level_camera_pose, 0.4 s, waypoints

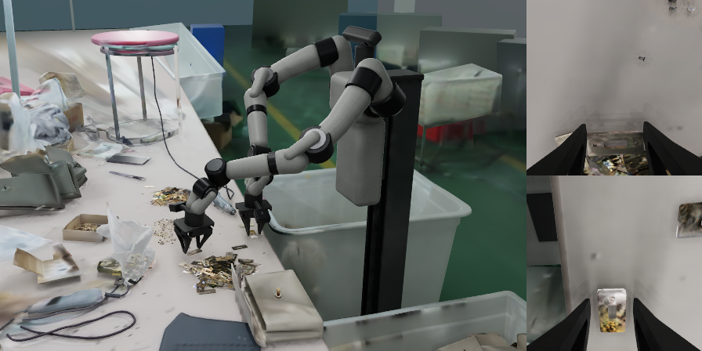R -30 811 1709, 0 100 1, -95 0 -31, 34. L -208 795 1566, -13 98 15, 79 0 62, 45. Camera 828, 0 34 94, 100 0 0
R492703677500600501405500469034 L448699641487598515579500562045

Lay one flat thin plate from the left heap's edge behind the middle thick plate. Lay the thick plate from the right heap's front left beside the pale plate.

R491700678499600500405499469035 L448699641487598515579501562040
